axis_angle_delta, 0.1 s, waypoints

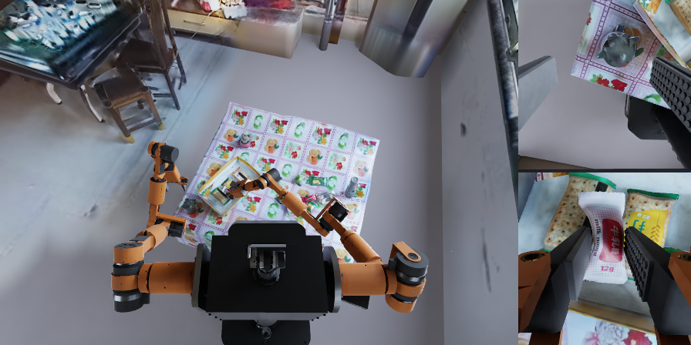R 516 181 54, 28 50 -82, 88 -48 0, 28. L 453 408 209, -2 1 -100, 1 -100 -1, 72. Camera -143 2 1418, 49 2 -87, 1 -100 -2

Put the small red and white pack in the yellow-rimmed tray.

right position: 0.0 0.1 -0.6; rotation: -0.42 0.89 0.15 0.8; gripper: 2.6
